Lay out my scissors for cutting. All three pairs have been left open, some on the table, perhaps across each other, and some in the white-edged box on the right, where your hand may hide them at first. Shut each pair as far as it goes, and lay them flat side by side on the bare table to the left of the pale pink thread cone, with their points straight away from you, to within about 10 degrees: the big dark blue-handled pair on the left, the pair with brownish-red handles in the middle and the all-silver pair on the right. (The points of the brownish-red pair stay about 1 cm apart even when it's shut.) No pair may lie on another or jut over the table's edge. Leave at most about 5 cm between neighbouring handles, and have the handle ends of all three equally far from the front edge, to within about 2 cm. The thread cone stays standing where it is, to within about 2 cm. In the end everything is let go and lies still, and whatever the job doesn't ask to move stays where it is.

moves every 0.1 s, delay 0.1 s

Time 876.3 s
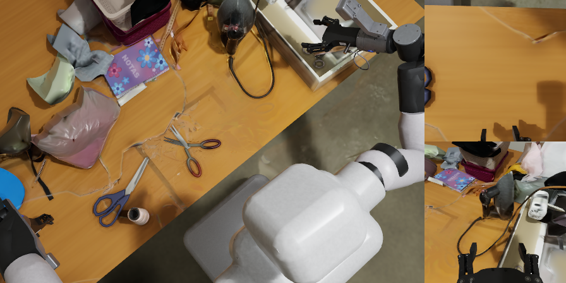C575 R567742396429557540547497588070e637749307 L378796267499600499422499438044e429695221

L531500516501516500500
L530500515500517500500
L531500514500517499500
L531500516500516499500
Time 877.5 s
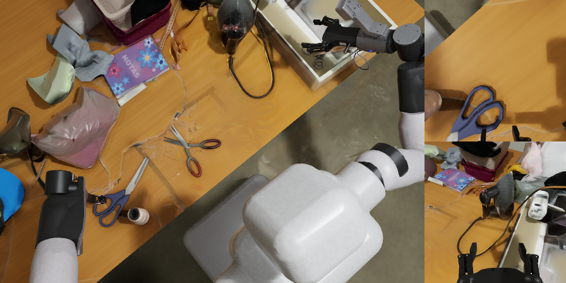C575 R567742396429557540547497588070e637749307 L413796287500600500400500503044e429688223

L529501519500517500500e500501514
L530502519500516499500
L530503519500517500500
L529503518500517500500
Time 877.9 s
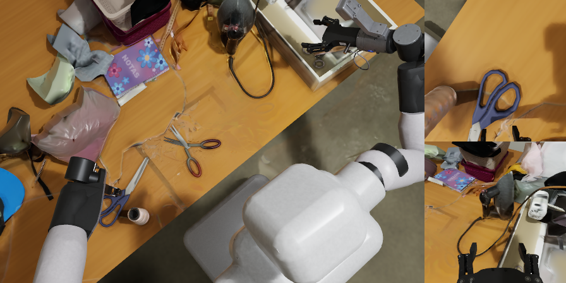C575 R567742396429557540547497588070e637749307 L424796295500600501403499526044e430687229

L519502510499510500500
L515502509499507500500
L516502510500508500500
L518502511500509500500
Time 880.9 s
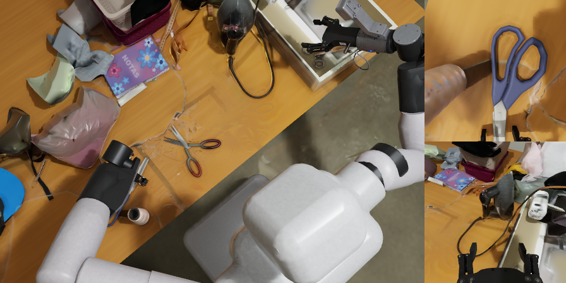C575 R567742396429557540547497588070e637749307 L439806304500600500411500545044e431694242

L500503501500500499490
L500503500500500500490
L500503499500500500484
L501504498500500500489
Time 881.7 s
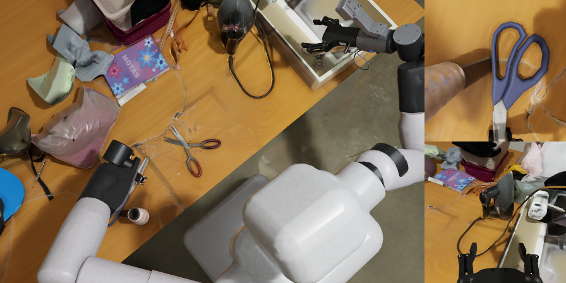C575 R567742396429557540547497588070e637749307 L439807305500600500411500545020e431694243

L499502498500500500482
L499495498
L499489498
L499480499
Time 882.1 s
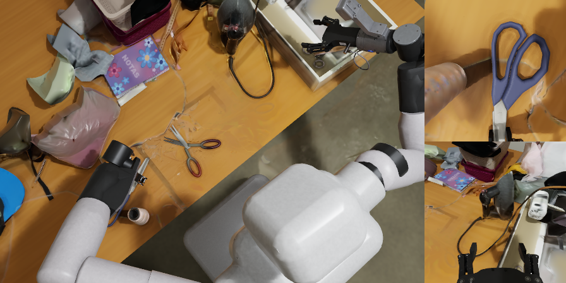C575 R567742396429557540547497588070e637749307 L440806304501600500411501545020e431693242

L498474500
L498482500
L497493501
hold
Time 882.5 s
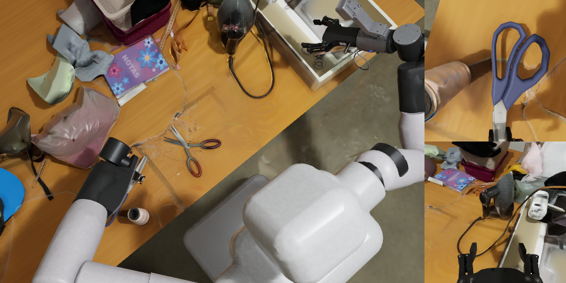C575 R567742396429557540547497588070e637749307 L439799305501600500411500545020e431690240

hold
L493499495500497501490
L486499490500493501490
L480499486500489500490
L476500484500487500490
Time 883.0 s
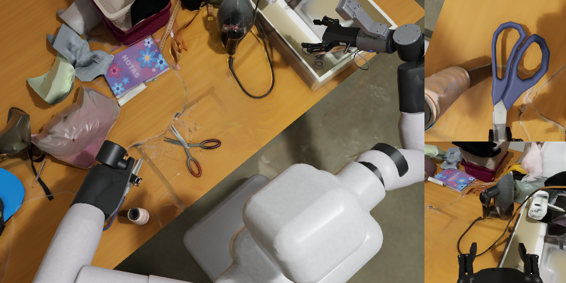C575 R567742396429557540547497588070e637749307 L435799301500600500407500537020e430690236

L473500482500486500490
L473500482500485500490
L473500482500485500490
L473500481500485500490e499498485
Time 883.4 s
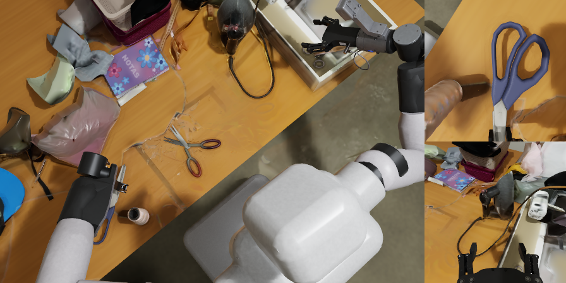C575 R567742396429557540547497588070e637749307 L424799294500600500402500518020e429691229

L473500481500485500490e499497486
L470499481500485501490
L471499481500485500490
L472500481500485500490
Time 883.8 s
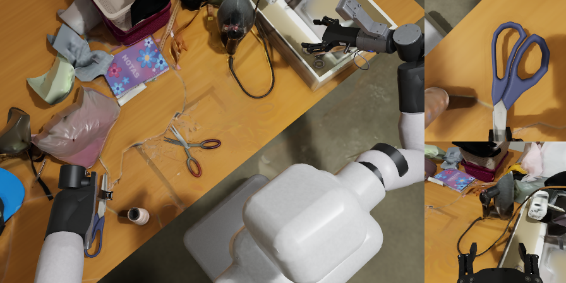C575 R567742396429557540547497588070e637749307 L413799287500600500400500497020e429692223

L472500482500485500490
L472500482500485500490
L472500482500485500490
L472500482500486500490
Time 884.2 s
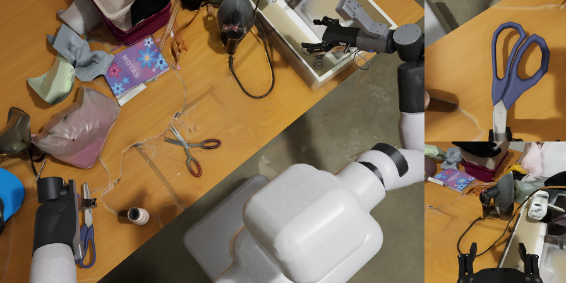C575 R567742396429557540547497588070e637749307 L402799280500600500403500476020e429693219

L471500482500486500490
L472501482500485500490
L472501482500485500490
L472501482500485500490
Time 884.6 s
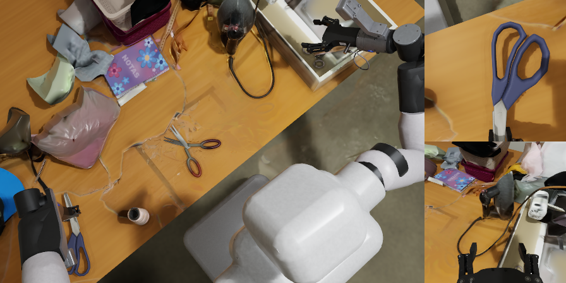C575 R567742396429557540547497588070e637749307 L391800273500600500410500457020e429695218

L472500482500485500490
L472500482500485500490
L472501482500485500490
L473502483500486500490
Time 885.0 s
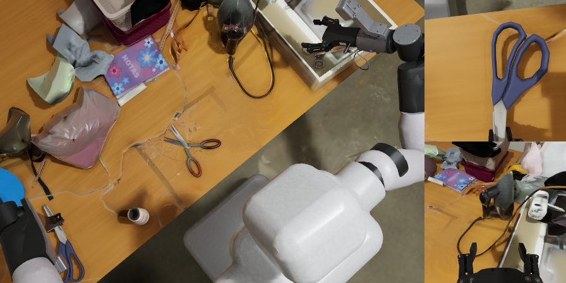C575 R567742396429557540547497588070e637749307 L380800266500600500421501439020e429697218

L475503485499488501490
L478505487499490501490
L483508490500493500490
L487511491500495500490
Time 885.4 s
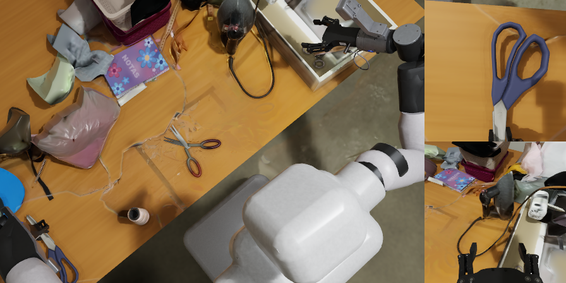C575 R567742396429557540547497588070e637749307 L371801261500600501430500428020e428701222

L492513493
L497513496
L500510498
L500508499
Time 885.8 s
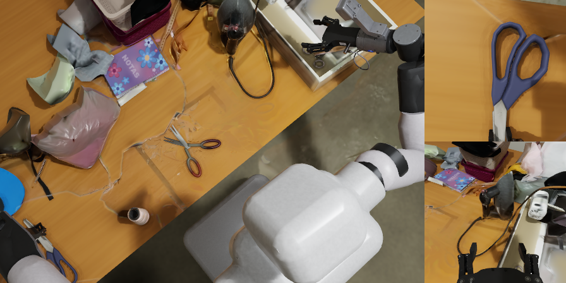C575 R567742396429557540547497588070e637749307 L369806259500600500432500427020e429704225

L500504500500500500528
L500501500500500500528
L500499500500500500523
L500500498500500500506
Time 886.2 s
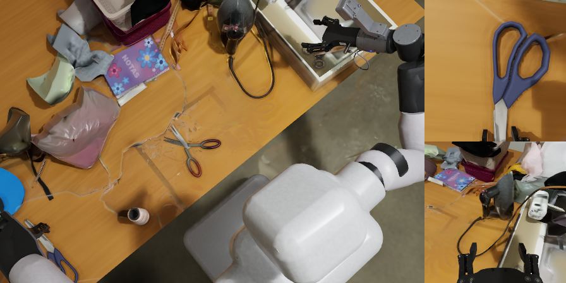C575 R567742396429557540547497588070e637749307 L369807260500600500432500427046e429703225

L500489498
L500478498
L499471501
L499471502
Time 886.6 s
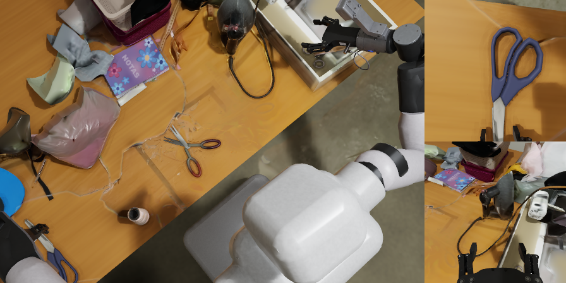C575 R567742396429557540547497588070e637749307 L369800259500600500432500427046e428701223

L499482502
L499493502
hold
hold
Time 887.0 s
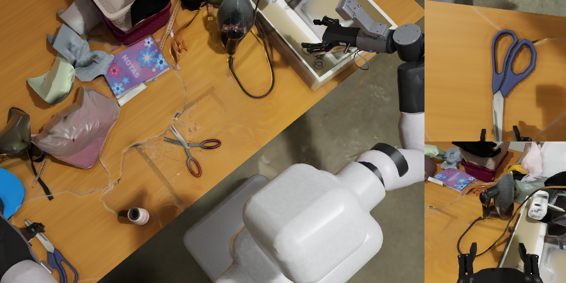C575 R567742396429557540547497588070e637749307 L369796259500600500432500427046e428698220

hold
L507499504500499500525
L514500508500499500525
L523499515501500499517
L527499517501499499500
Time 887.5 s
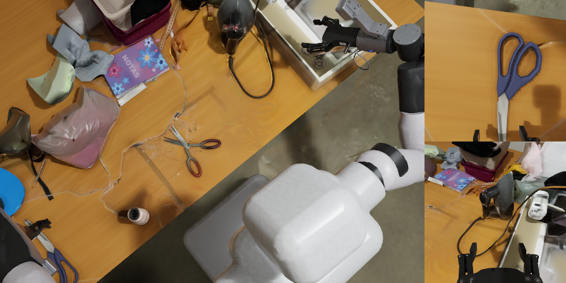C575 R567742396429557540547497588070e637749307 L374796262499600499433499426070e429697218

L529500519
L529500519500499500500e501489496
L529500519e501488498
L528499517
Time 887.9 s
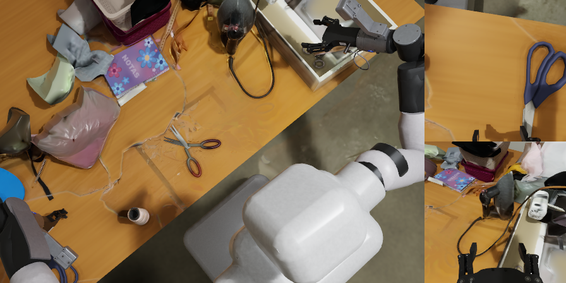C575 R567742396429557540547497588070e637749307 L387796270500600499435499424070e429695215

L529500519501500500500
L529500518501499500500
L529501517
L529501518500499500500
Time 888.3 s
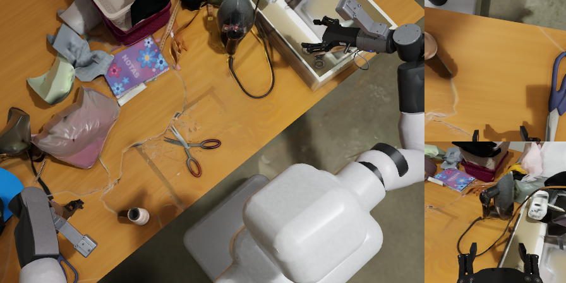C575 R567742396429557540547497588070e637749307 L397797276500600500436500423070e429693215

L529500519
L529500519500499500500e499504503
L529501519e499507503
L531502520501499499500
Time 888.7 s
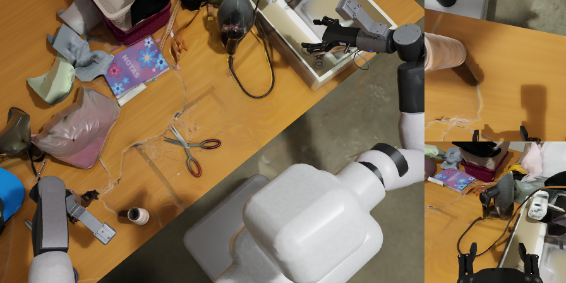C575 R567742396429557540547497588070e637749307 L408797283499600500438499422070e429692217

L531501520
L531500520500499500500
L530501520
L530500520
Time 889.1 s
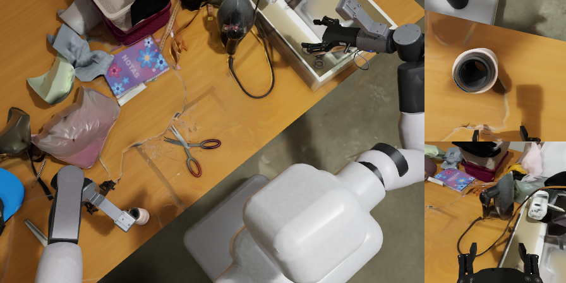C575 R567742396429557540547497588070e637749307 L420797290500600500440500420070e429693221

L530501519500499500500
L530501519e500506514
L530501519500499499500e500506515
L532501520
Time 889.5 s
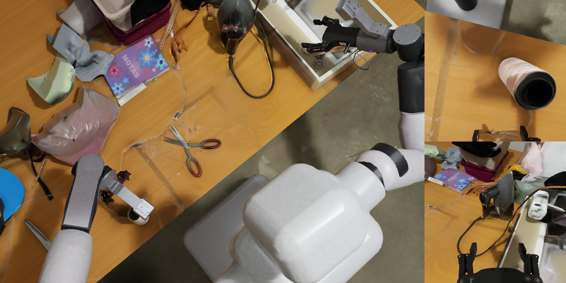C575 R567742396429557540547497588070e637749307 L432798297500600500442500419070e429693227

L531501520500499500500
L531500520
L531500519
L530501519501499500500
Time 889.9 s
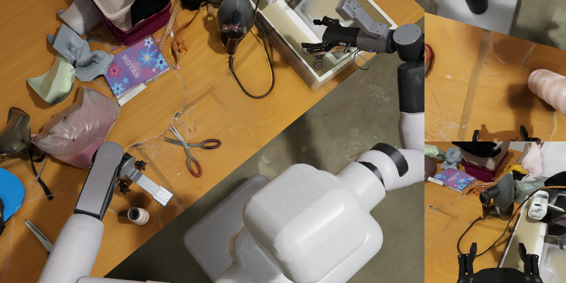C575 R567742396429557540547497588070e637749307 L443798305499600500443499418070e430694234

L531501519
L531501519500499499500
L531500519
L530500519e509497528
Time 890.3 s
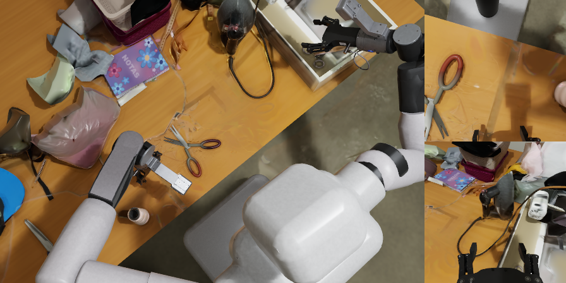C575 R567742396429557540547497588070e637749307 L455798312500600500445500417070e432695243

L530500519500499500500e510496529
L528500520
L528500520500499501500
L530501519
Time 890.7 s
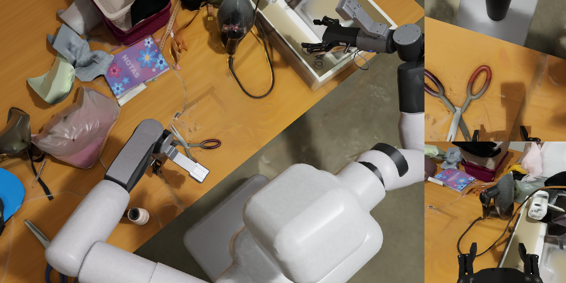C575 R567742396429557540547497588070e637749307 L468798320499600500446499416070e436694254

L519501512
L516501510500499499500
L517501511e511494517
L519500512e512492519
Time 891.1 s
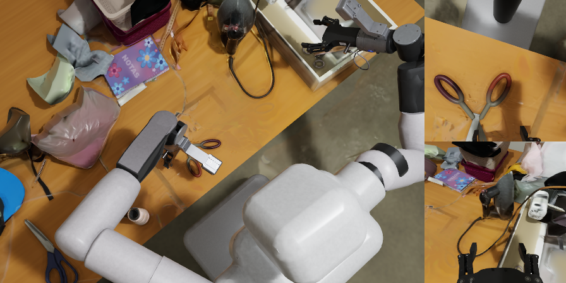C575 R567742396429557540547497588070e637749307 L474798324501600500448500415070e439695259

L509499508
L507502507
L508504506
L509504505
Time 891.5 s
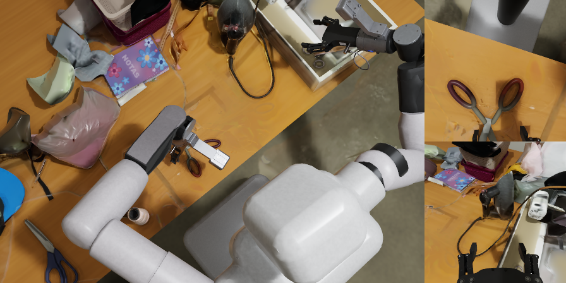C575 R567742396429557540547497588070e637749307 L478799327500600500447500415070e442693264

L508503504e507495509
L507503505e507494509
L504502505
L505502504
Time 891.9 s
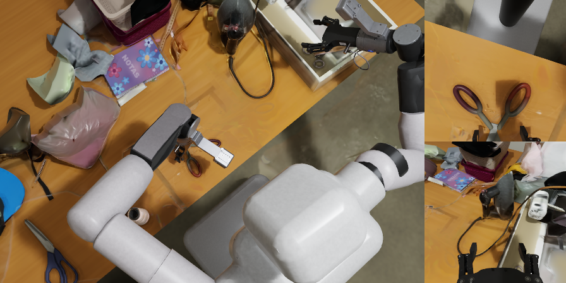C575 R567742396429557540547497588070e637749307 L480800328500600500447500415070e444693267

L505502503
L504502502
L502501501
L502501501
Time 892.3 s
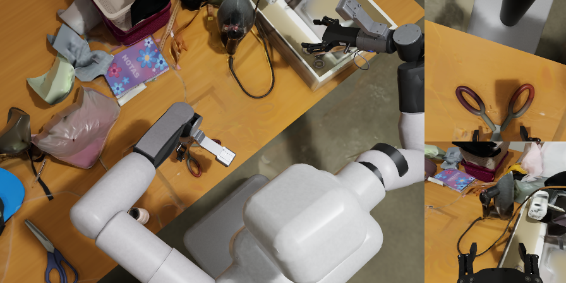C575 R567742396429557540547497588070e637749307 L481801329500600500447500415070e445693268

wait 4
L500505500
L499509500500502500500
L498509499
L499508499
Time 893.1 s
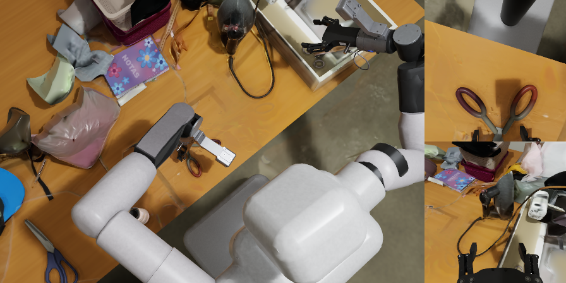C575 R567742396429557540547497588070e637749307 L481803329500600500446500416070e445695269

L499508499
L499508499
L499505499
L499504499
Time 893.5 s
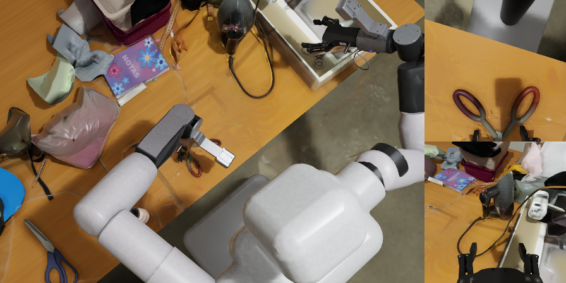C575 R567742396429557540547497588070e637749307 L481805329500600500446500416070e446696269

L499505499
L499504499500501500492
L500502499500501500492
L499501499500500501494
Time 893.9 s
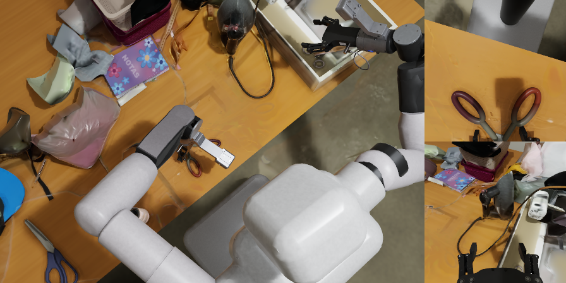C575 R567742396429557540547497588070e637749307 L481806329500600500446500416063e446697269

hold
hold
hold
L500500500500501500490
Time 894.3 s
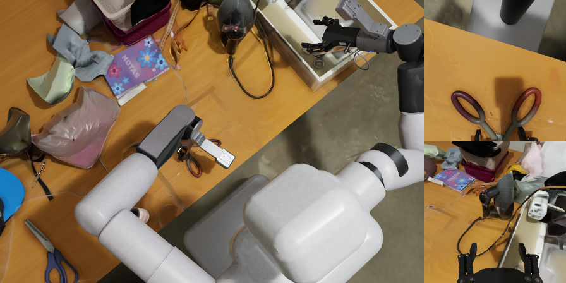C575 R567742396429557540547497588070e637749307 L481807329500600500446500416063e446697269

L500500500500500500490
L499500500500500500493
hold
hold
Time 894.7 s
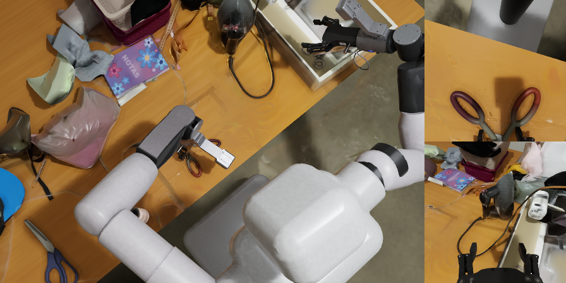C575 R567742396429557540547497588070e637749307 L481807329500600500445500416054e446697269

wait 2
L500500500500500500490
L500500500500500500490
L500501500500500500484
L500501500500500500488
L500501500500500500460
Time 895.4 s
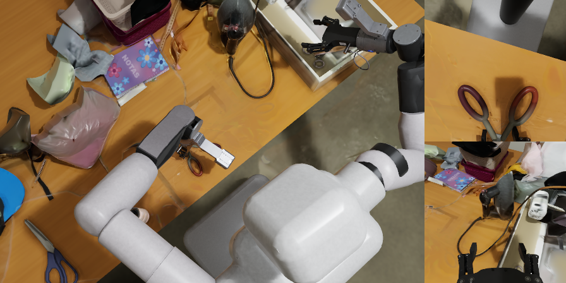C575 R567742396429557540547497588070e637749307 L481807329500600500445500416037e446697269

L500500499500500500464
L500500499500500500475
L500500499500500500475
L500500500500500500475
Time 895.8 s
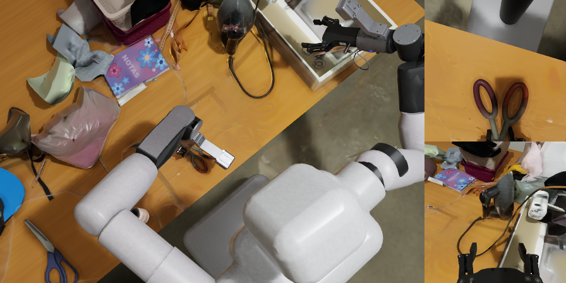C575 R567742396429557540547497588070e637749307 L481807329500600500445500416027e445696269

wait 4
L500493500
L500487500
L500478502
L501473502
L501482503
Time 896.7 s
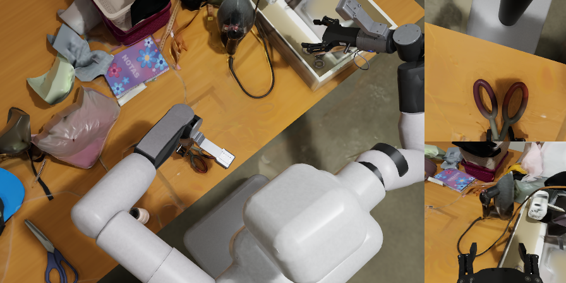C575 R567742396429557540547497588070e637749307 L481800328500600500445499416027e445694268

L500493503
hold
hold
L495494496
L490490492
